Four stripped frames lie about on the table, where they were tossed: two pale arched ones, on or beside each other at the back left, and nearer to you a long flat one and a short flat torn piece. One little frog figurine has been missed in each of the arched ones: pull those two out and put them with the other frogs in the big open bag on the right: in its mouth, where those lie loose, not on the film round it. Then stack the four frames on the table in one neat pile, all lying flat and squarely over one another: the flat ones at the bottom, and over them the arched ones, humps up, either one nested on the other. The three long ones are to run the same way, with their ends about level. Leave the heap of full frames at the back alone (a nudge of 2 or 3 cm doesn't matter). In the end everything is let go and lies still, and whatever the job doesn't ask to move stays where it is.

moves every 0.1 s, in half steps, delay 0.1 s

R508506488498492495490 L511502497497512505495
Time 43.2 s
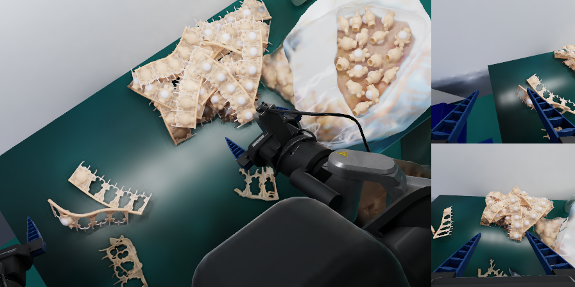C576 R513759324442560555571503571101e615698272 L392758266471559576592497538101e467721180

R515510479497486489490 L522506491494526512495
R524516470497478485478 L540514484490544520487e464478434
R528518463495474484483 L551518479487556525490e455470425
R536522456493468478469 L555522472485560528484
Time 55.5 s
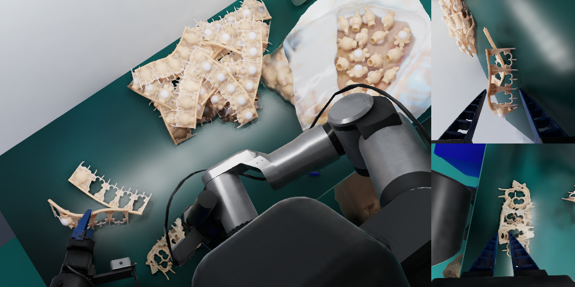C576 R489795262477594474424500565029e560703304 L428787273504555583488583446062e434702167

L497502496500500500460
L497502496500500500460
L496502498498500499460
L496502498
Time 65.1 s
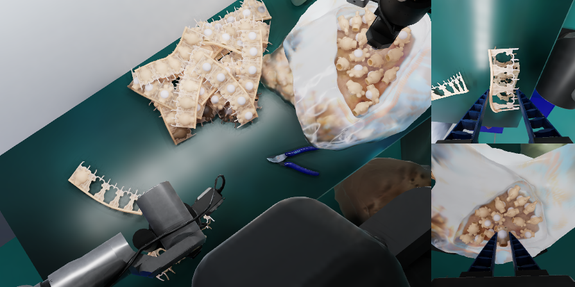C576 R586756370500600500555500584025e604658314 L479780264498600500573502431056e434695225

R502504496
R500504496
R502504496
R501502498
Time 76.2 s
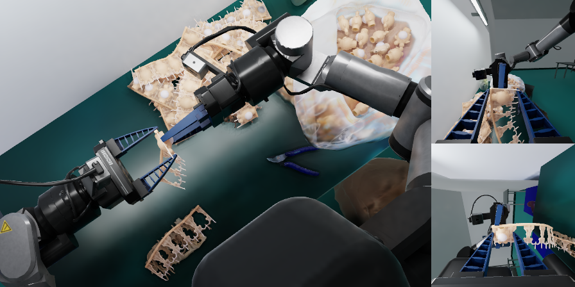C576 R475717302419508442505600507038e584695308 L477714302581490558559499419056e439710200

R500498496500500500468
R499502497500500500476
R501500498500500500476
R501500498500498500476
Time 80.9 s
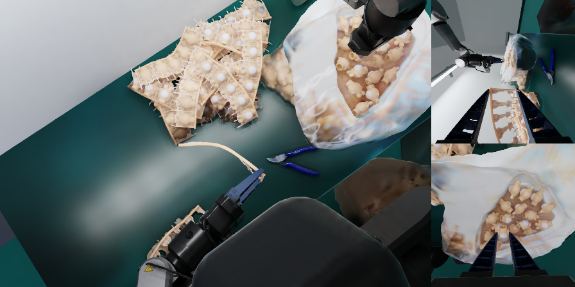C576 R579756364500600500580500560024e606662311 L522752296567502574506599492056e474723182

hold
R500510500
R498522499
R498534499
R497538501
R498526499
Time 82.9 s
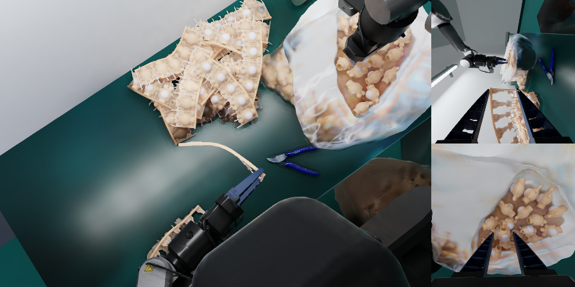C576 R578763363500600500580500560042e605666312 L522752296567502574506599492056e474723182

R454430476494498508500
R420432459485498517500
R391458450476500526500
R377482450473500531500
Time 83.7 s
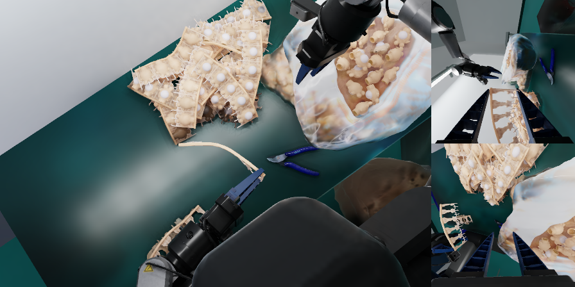C576 R541751344471591470574541553042e596671315 L522752296567502574506599492056e474723182

R370500442470500532500
R373502441471500530500e431566498
R374504440472500528540e425566493
R373506437472502528540
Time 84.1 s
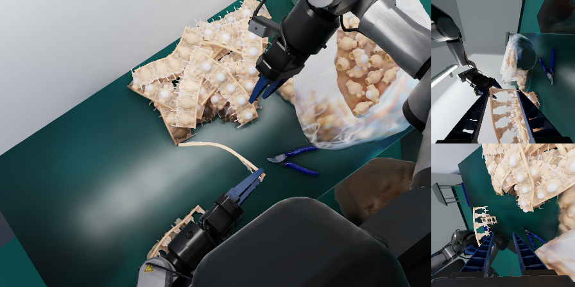C576 R516752332453574452562566542048e584682316 L522752296567502574506599492056e474723182

R389516441477500522527
R401526443482500518508
R435526455491500509500
R465524468
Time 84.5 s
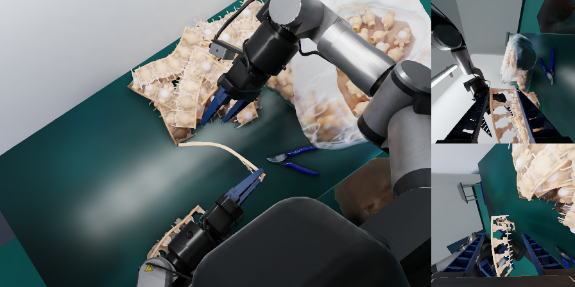C576 R495755321443559443551580532082e571692313 L522752296567502574506599492056e474723182

R489512487
R498506495
hold
hold
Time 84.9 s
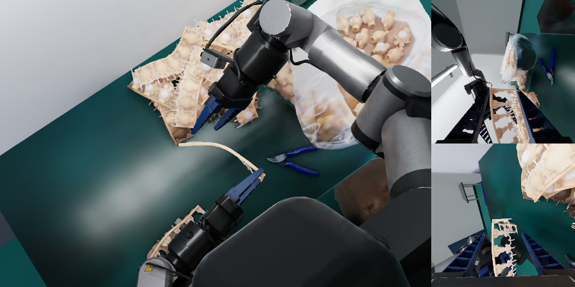C576 R492757318443559442551580531082e569694312 L522752296567502574506599492056e474723182

hold
hold
R493506492
R485512486
R473522473
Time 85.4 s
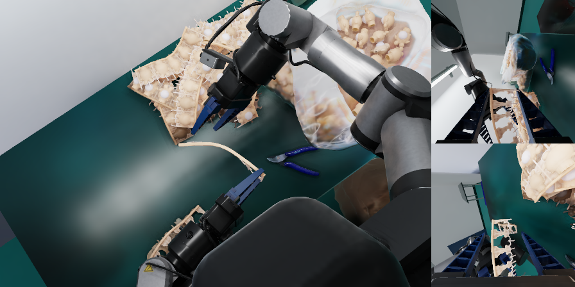C576 R490758317443559442551580532082e568695311 L522752296567502574506599492056e473723183

R468530466500498500500 Le478498500
R474526467 Le473498500
R482520477 L504502497
R490514488
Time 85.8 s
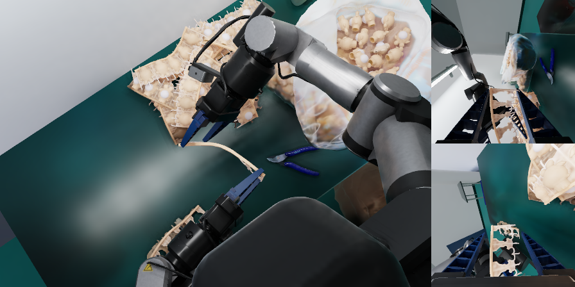C576 R486763312444559442550580532082e565697310 L522752296568502574506600492056e471722183

R494510490
R499504497500500500460
R501502498500500500460 Le482498500
R501502498500500500460 Le484498501
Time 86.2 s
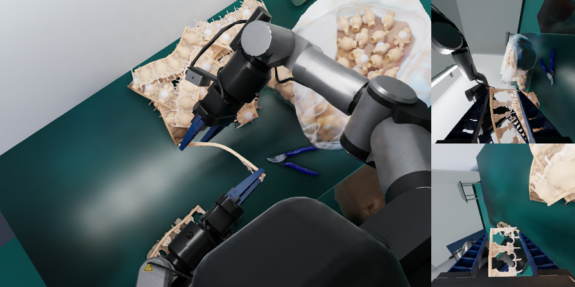C576 R484764310444559442550580532063e564698309 L522752296567502574506599492056e471722183

R502502501500500500460
R502502501501500498460
R502502501501500498460
L500498500500500500526
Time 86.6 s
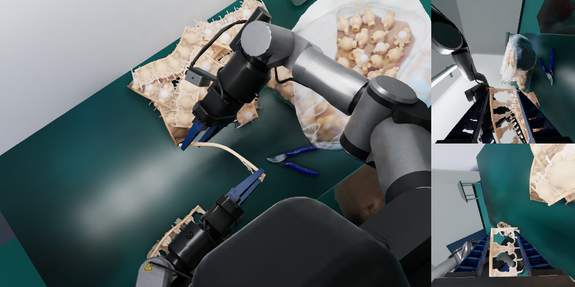C576 R484764310444559442550580532057e564698309 L522752295567502574506599492056e470722183

L500500500500500500526
L500500500500500500521
hold
hold
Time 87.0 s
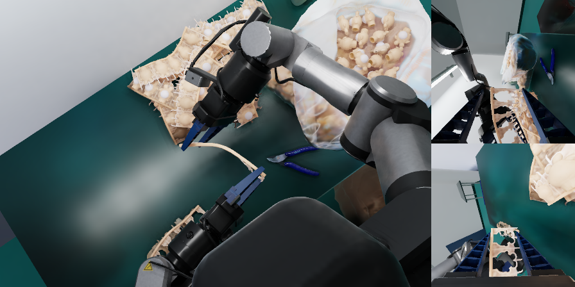C576 R484764310444559442551580533056e564698309 L522752296568502574506600492080e469722183

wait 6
L487500486
L473498473
L450498452
L435498438500496500500
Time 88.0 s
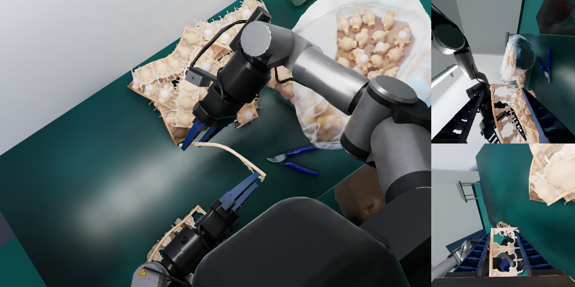C576 R485764310444559442551580533056e564698309 L519752292568502573506599492080e467721179

L412502435499490502500
L402500436500486500500
R495502484508492506490 L390500439500482500500
R490504468517484511490 L387500440500480500500
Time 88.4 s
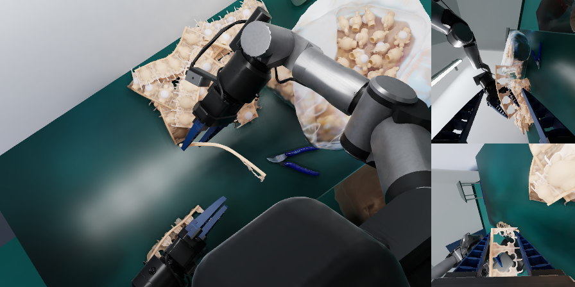C576 R484764310444559442550580534056e565698309 L501751279562502578507599492080e464717166

R485508441528470516490 L384500441500478500500e515476445
R482510426537460519490 L385502439500478500500e519478454
R479510415540456523490 L383502440499478502500
R480508416540456523490 L383504440499478502500
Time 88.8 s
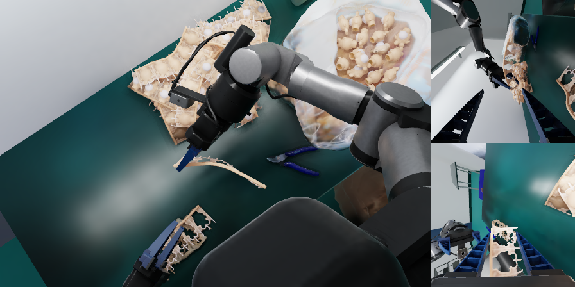C576 R481766299449566445530574560056e568700307 L478751267551501586508599494080e465712156

R479510417540456523490 L384504438499480502500
R478508417540456523490 L384504438497480501500
R477508414538458522490 L386502441497480501500e502492487
R478506412538456522490 L391502442500480500500e503498495
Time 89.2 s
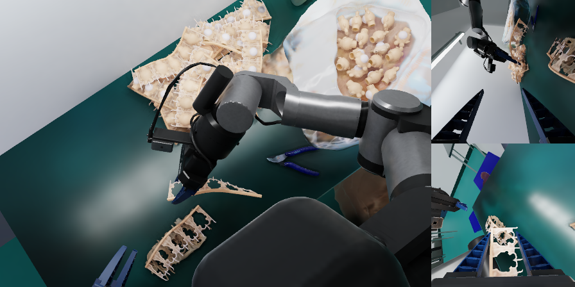C576 R476768284454574451498554584056e570702304 L455751255538502592509599494080e463708151

R477506414540456523490 L417502455500484500500
R475504413539456525490e482522477 L443502471499488502500
R473504412537456524490e477524475 L475498487
R476506411538456522490 L491498495
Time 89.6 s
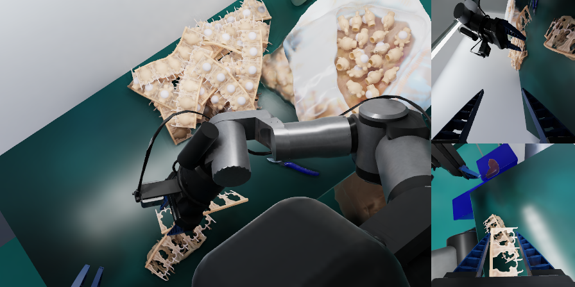C576 R471770269455580461464524590056e567705301 L440752247529502596509599495080e462708150

R476506411538456522490
R475506413539456525490
R479522419535460520490
R480536425531464518490
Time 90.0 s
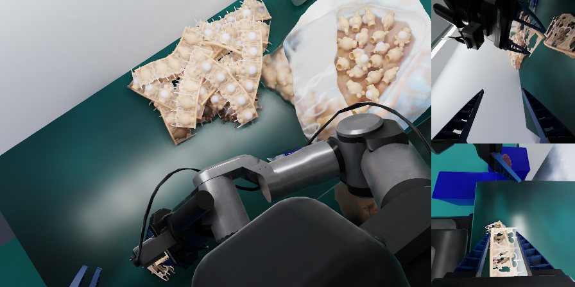C576 R467773253452583471437491577056e561710296 L439752247528502596509599495080e462708150

R489540456518480509490
R502536479502492501490
R501520498
R501506498 Le492496498
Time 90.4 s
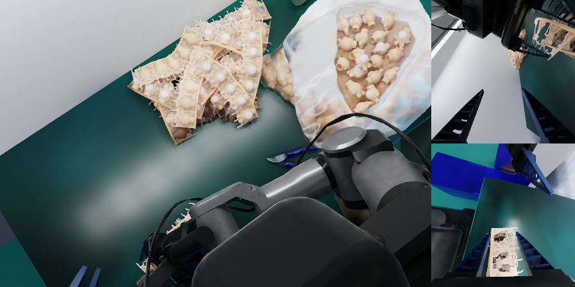C576 R465780246451583473429479567056e558712291 L439752247528502596509599495080e462708150

Le492496498
L504504500
L502502501
hold
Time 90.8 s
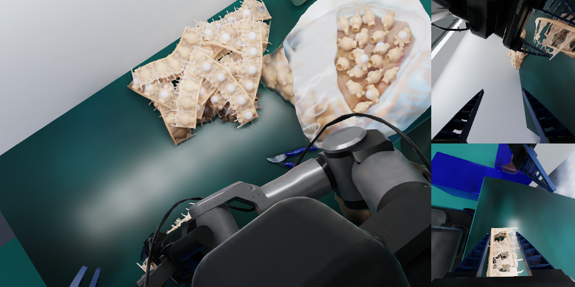C576 R465780246451583473429480567056e558712291 L439752247528502596509600495080e462707150

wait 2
R499512497
R502526496499498502490
R504536497499496502490
R504540497
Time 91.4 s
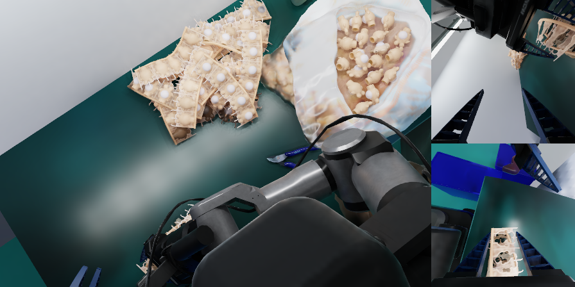C576 R464783245450582472428479566056e558713290 L440752247528502596509600495080e462707150

R503528499
R501516498
R500506500500500500520
R500502500500500500520
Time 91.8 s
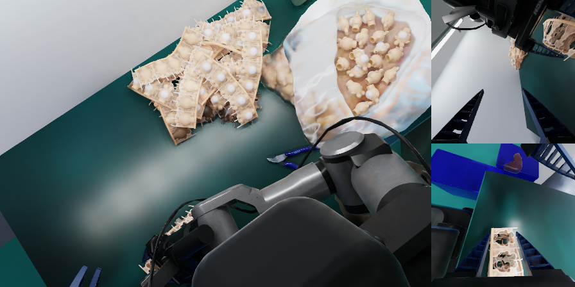C576 R465788245450582472428479566057e558713289 L440752247528502596509600495080e462707150

R500500500500498500517
hold
hold
hold
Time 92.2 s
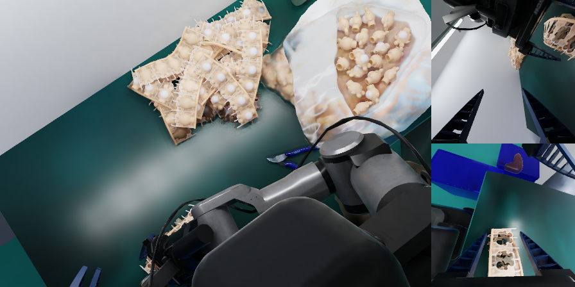C576 R465788245451582471427479565075e558713290 L439752247528502596509600495080e462707150

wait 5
R509488505
R518474509
R531452518
R540438527
R552438538
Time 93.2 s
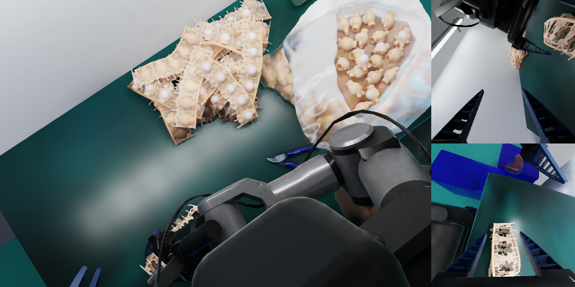C576 R470781248451582471427479565075e563711294 L439752247528502596509600495080e462707150

R560444545
R569452554
R573454555
R572456557
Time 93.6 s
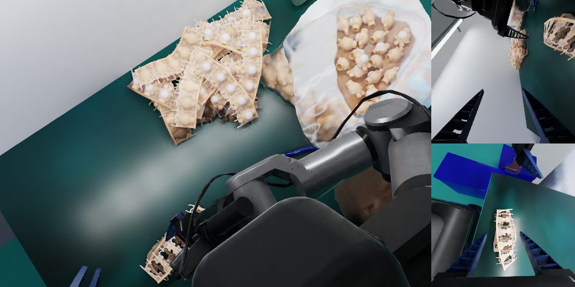C576 R482770257451582471427479565075e576703303 L439752247528502596509600495080e462707150

R569456554
R551468542
R535480529
R516490513
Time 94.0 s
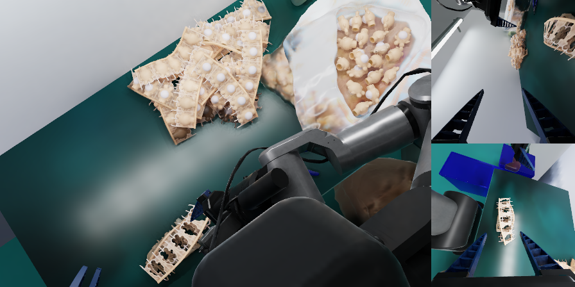C576 R494763266451582471427479565075e588692309 L439752247528502596509600495080e462707150

R504496505
hold
hold
hold
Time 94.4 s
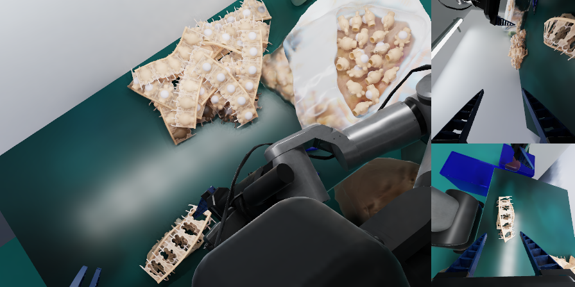C576 R496763267451582471427479565075e590690309 L439752247528502596509600495080e462707150

hold
hold
hold
hold
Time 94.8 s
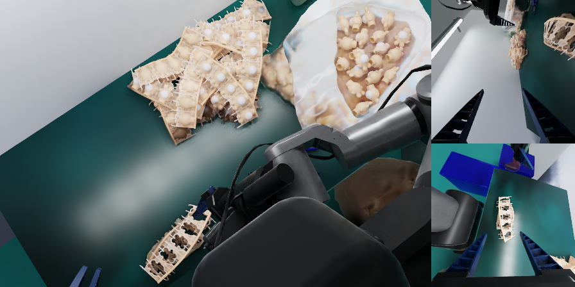C576 R496762267451582471427479565075e590690309 L439752247528502596509600495080e462707150

hold
hold
hold
hold
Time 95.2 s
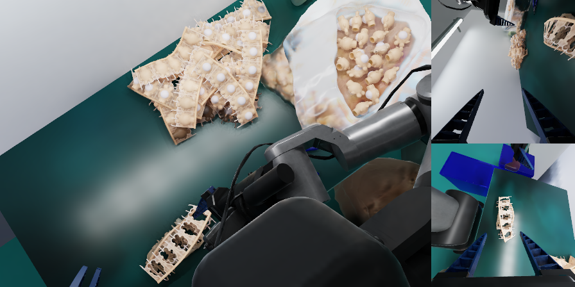C576 R496762267451582471427479565075e590690309 L439752247528502596509600495080e462707150

hold
hold
hold
hold
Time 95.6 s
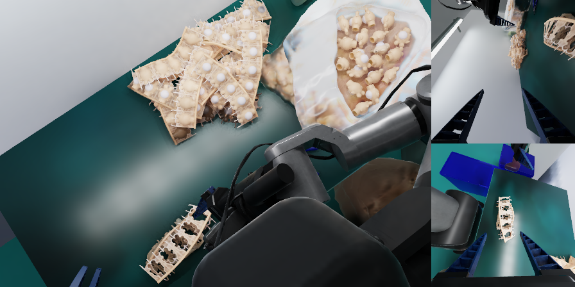C576 R496762267451582471427479565075e590690309 L439752247528502596509600495080e462707150

done
